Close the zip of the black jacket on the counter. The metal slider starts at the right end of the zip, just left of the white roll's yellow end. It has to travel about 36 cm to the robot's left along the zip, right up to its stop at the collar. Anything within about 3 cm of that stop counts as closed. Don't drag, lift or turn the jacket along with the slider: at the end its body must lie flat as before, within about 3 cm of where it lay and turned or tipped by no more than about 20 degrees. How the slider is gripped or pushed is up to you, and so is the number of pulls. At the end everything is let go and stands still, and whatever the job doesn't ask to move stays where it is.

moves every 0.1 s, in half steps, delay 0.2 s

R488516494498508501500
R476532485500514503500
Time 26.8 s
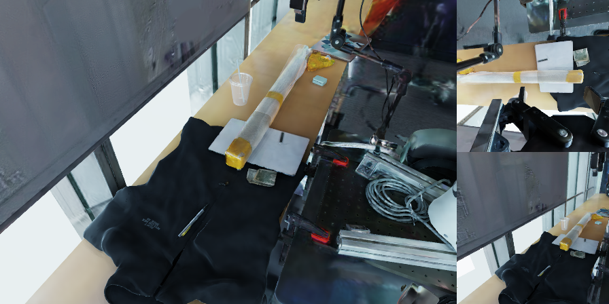C545 R548569428512597520448524418089e635487344

R460554478499524506500
R444570470499530506500
R436578466499534508500
R449560473498528507500
R451560475496528508500
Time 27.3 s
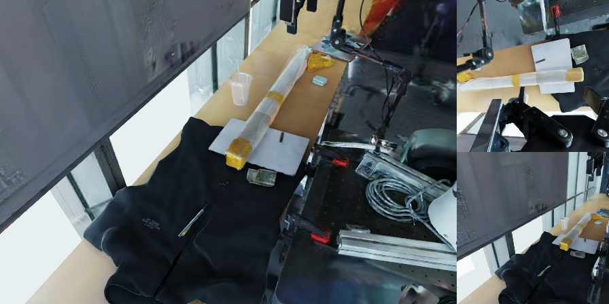C545 R542577424514597519437523426089e631487346

R449560476497532510500
R444568473497536510500
R452554476499528508500
R451560475499528508460
R448562475497530510460
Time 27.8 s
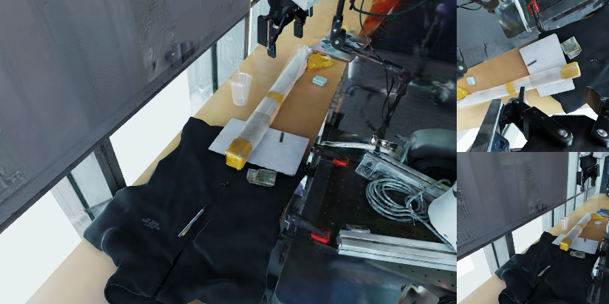C545 R535589420514598516424521438089e623488350

R443570471497534510460
R455556477496528508465
R452560476498528507476
R449564476496532508486
R442572474497536510500
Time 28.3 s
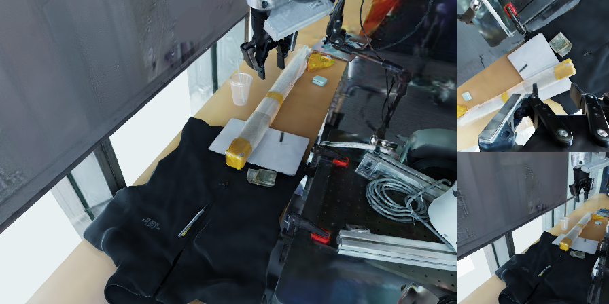C545 R528601415513598513414518452043e616490354

R450556478498528507500
R449560479498528507500
R446562479496532508500
R440572478497536510500
R449556483496528508500
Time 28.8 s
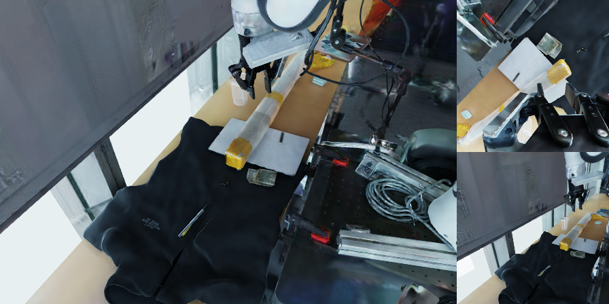C545 R521613411512599511406515468040e608493358

R451562482498528507500
R448566482496532508500
R444576480496536508500
R452560484498528507500
R453566485498528507500
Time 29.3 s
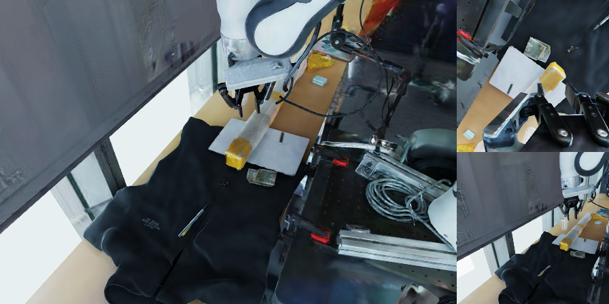C545 R515626408510599508402511486040e600497362

R452570484498532507500
R449580483496536508500
R459564489498528507500
R460570490498528507500
R460574493498532507500
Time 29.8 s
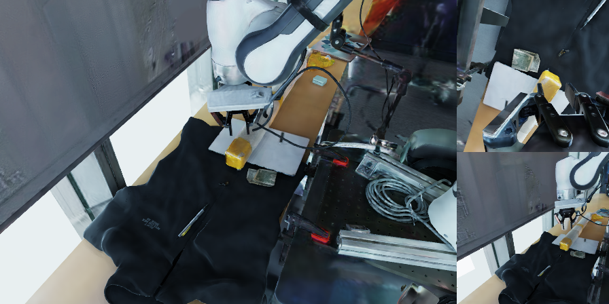C545 R509639404508600505400508504040e592502366

R457582490498536507500
R462566494498528507500
R465572494498530507500
R465578494499532508500
R466582496499534508500
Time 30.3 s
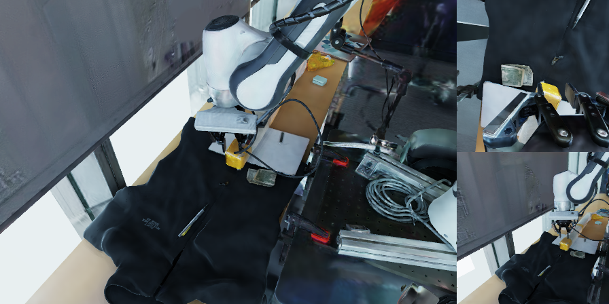C545 R505652401505600503402505520040e583509369

R470570497499528506500
R474564499499526506500
R474554502499524506500
R477548503499522506500
R480542503501520504500
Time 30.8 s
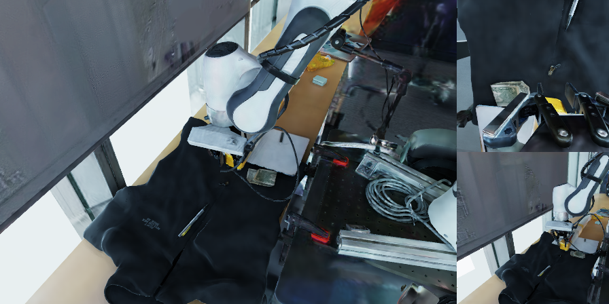C545 R502665400503600502407502536040e577517371

R482536503501516504500
R482528503500514503500
R482524503500512503500
R484522505500512503500
R484522505501512504500
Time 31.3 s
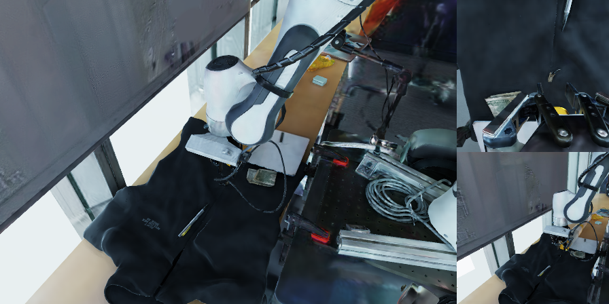C545 R502672400502600501410501544040e573521372

R485522504501512504500
R487518503501510504500
R487510503500506503500
R487506503
R485502504
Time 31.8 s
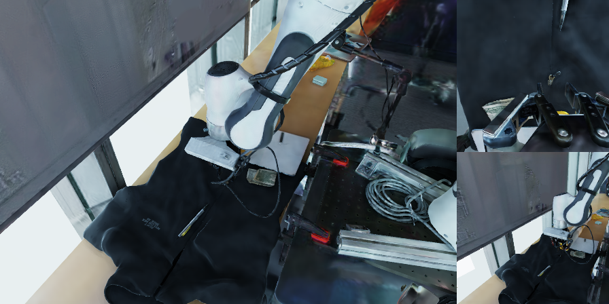C545 R501675400501600501412500548040e572523372

R487502503
R487502503
R491502502
R494502502
hold
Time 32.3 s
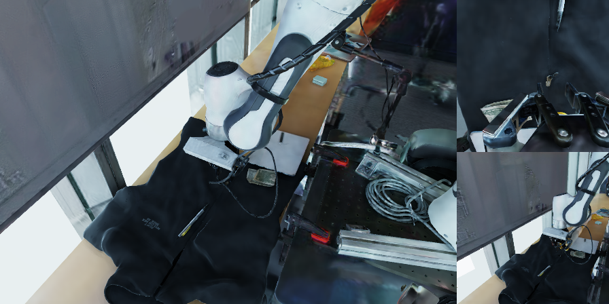C545 R500675400500600501413500549040e571524372

hold
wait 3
R503508498
R503514498
R505520496
R506522495500496500500
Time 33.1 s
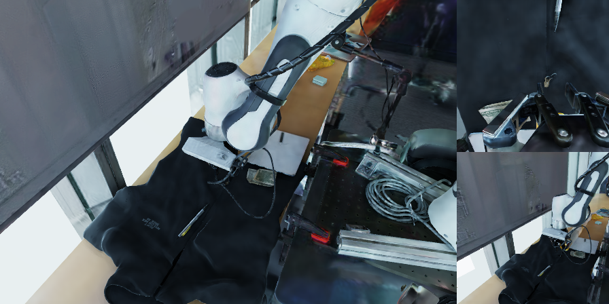C545 R500676400500600501413500549040e571525372

R505522496
R505520496
R503516498
R503510500
R501504502
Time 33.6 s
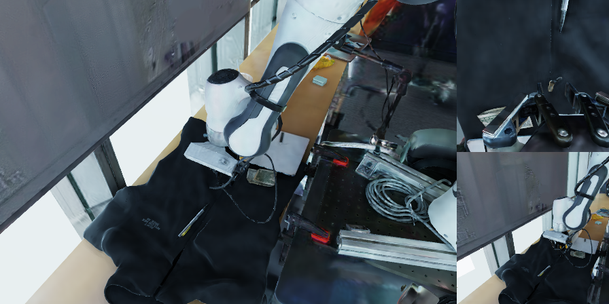C545 R501680399500600501413500549040e570527372

hold
hold
hold
hold
hold
R500500500500498500460
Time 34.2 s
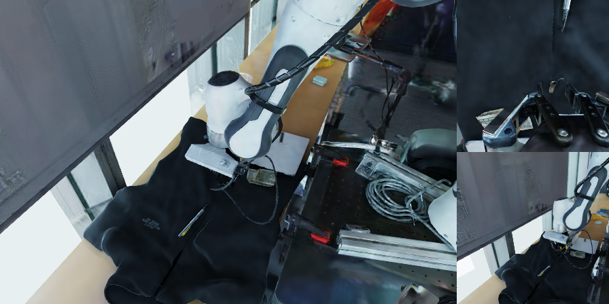C545 R501680399500600501412500548040e569527372

R500500500500498500460
R500500500500498500464
R500500500500500500474
R500500500500500500484
R500500500500500500488
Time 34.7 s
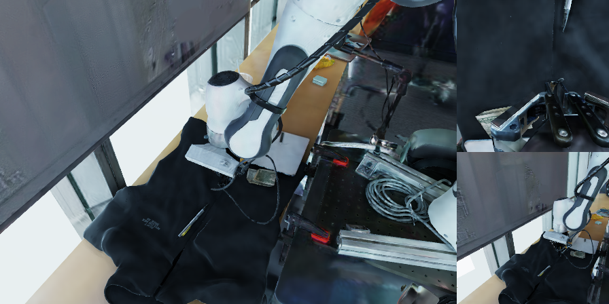C545 R501680399500600501412500547012e569527372

R500500500500500500488
R500500500500500500488
hold
hold
hold
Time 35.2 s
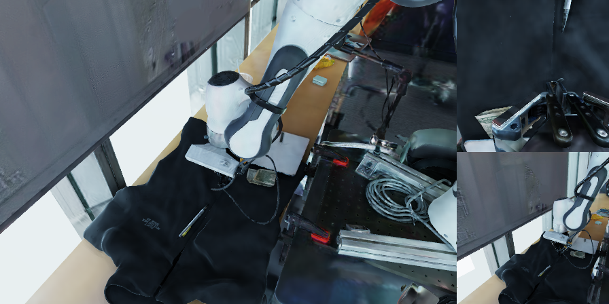C545 R501680399500600501412500547012e569527372

hold
R493502485
R488504471
R475506444
R462506421
R464506424
R461506416
R461504416
R459504413
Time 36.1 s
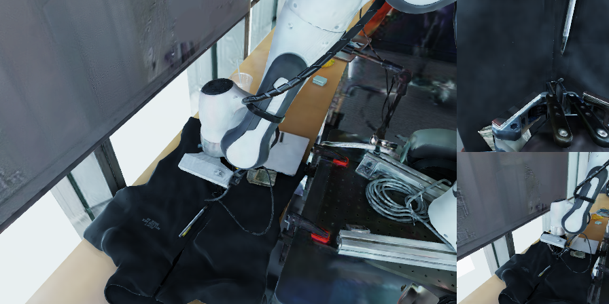C545 R496681389500600501412499547012e567528367

R457504407
R455504406
R455504406
R455502406
R457502407
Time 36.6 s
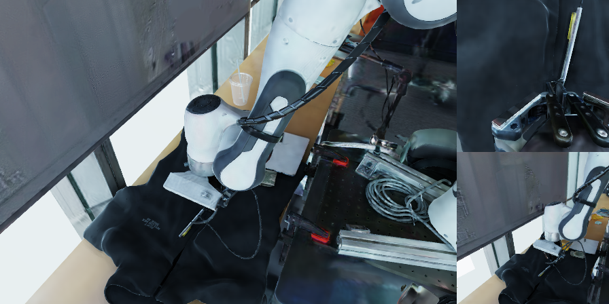C545 R488681373499600501411498546012e564530360

R457502407
R457502407
R457502407
R457502407
R455500406
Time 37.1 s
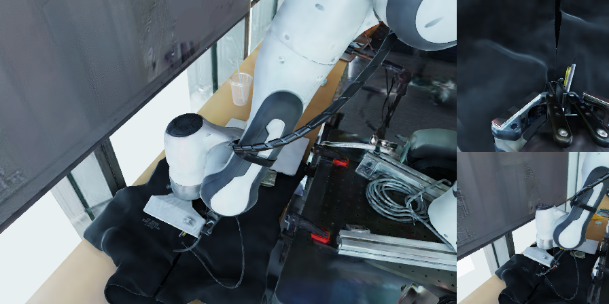C545 R480681357498600501411498546012e561532352

R455500406
R455500406
R455500406
R455498406
R459498410
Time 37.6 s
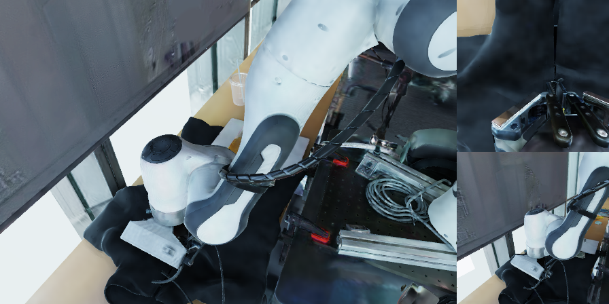C545 R472680341498600502411498546012e559536344

R468500432
R472500441
R477500447
R479500453
R480502457
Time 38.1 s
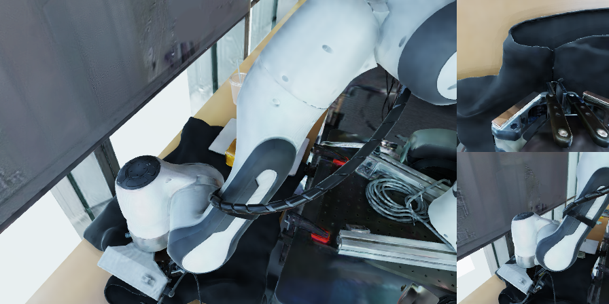C545 R466679328498600502411498546012e558540338

R484502462
R486502468
R488502471
R489502473
R491502474
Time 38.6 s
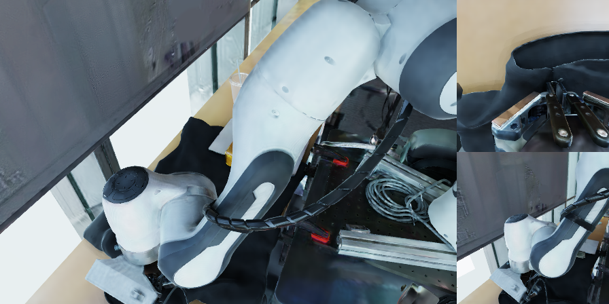C545 R464679323498600502411498546012e557542335

R489502476
R493502480
R493502485
R497504490
R498504491
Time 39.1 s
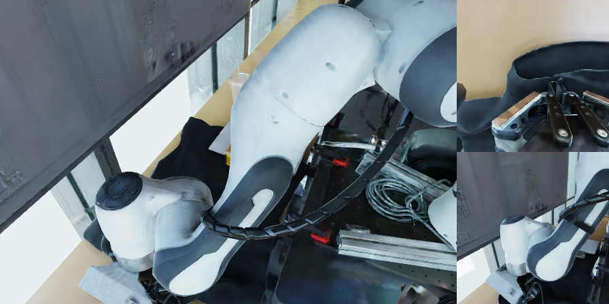C545 R462678320499600502411498546012e557543334

R498504494
R498504494
R498504494
R499504496
R500504497
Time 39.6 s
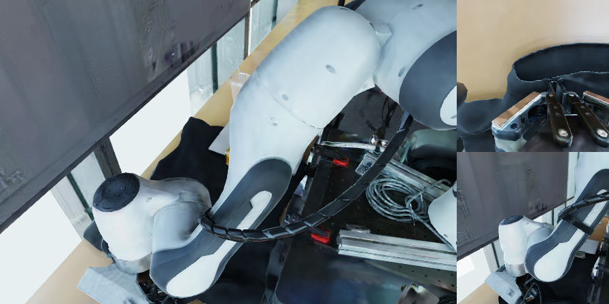C545 R462678319500600501411499546012e557544334

hold
hold
hold
R503500500500500500516
R503498500500500500516
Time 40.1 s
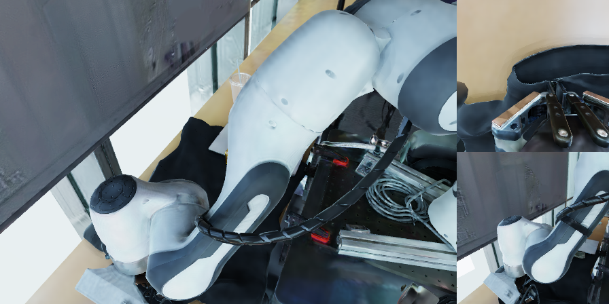C545 R462679319500600501412499547012e557545333

R503498500500500500516
R500496500500500500507
R498494501
R498494501
R500494500
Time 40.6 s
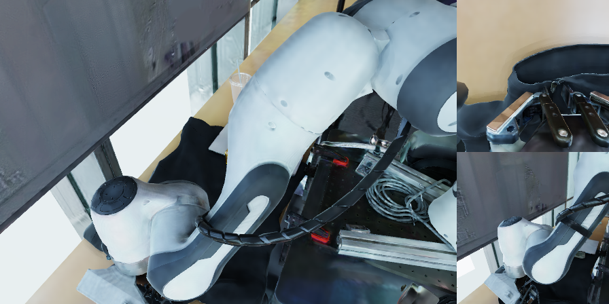C545 R462680319500600501412500547028e557545333

R501496502
R501496502
R501496502
R501496502
R503470500500500500540
R503446500500500500540
R503406500500500500540
R511374501502500499540
R518364504502500496538
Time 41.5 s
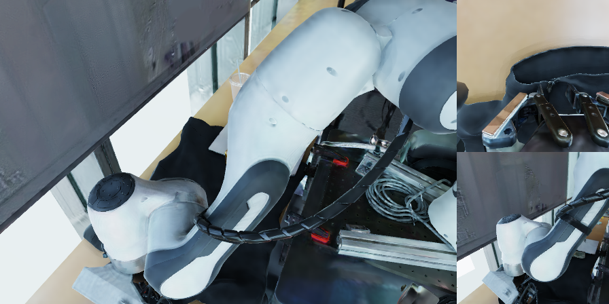C545 R460675318499600501412498547051e558542333

R526368505502500496528
R531412504502500496518
R532454506502500496509
R532488506
R529504505
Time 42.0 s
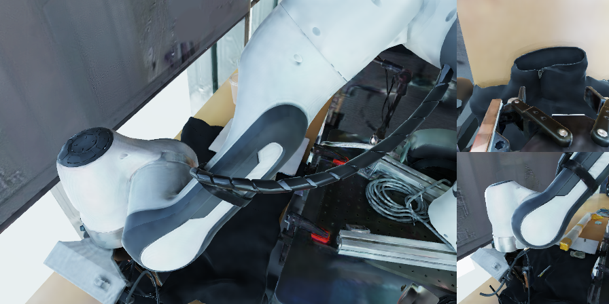C545 R458653318498600501412498547089e562532334

R524506505
R520502503
R514498502
R508494501
R503492500
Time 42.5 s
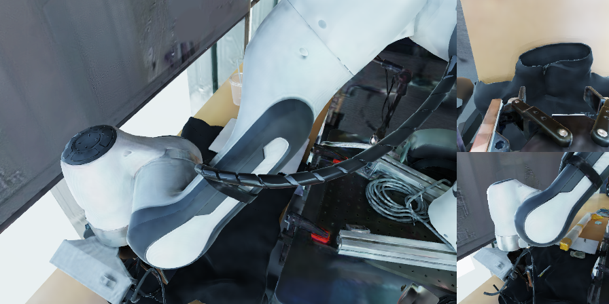C545 R462655319501600501412500547089e563530334

R500494500
hold
hold
R497504500
R497504500
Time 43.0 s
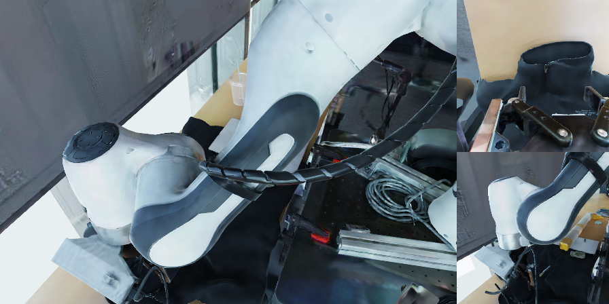C545 R462653319500600502412500547089e564528334

R496504498
R496504498
R494504499
R496504501
R496504501
R497504500
R497504500
R497504500
R497504500
R497504500
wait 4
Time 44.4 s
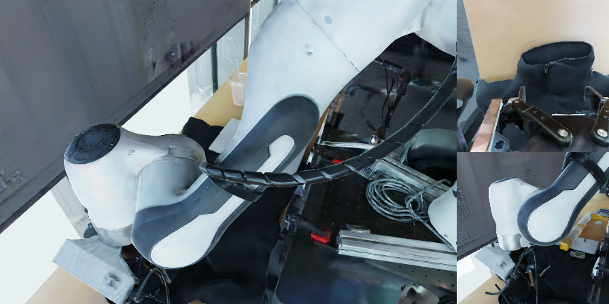C545 R462654319500600502412499547089e564528334

hold
hold
hold
hold
hold
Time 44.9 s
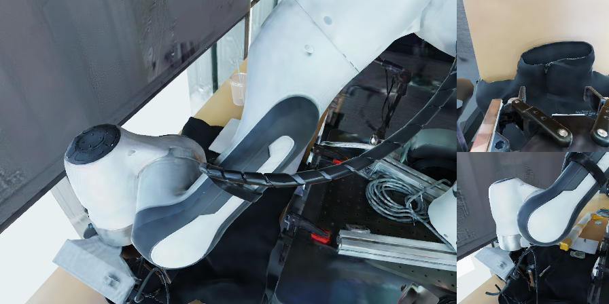C545 R462654319500600502412499547089e564529334

done
